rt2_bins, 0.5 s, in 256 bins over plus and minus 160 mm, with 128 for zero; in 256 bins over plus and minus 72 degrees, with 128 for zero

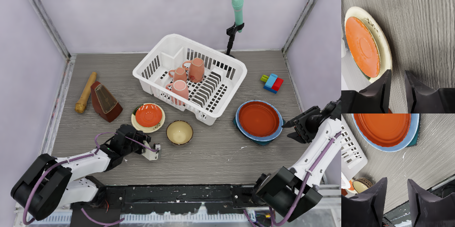R 184 -385 201, 46 4 -89, -77 -48 -42, 32. L 256 151 24, 56 -48 -67, -69 17 -70, 21. Camera -166 8 944, 50 2 -87, -1 -100 -2

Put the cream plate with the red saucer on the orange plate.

0 128 128 128 128 128 127 164 129 128 128 128 128 128 192
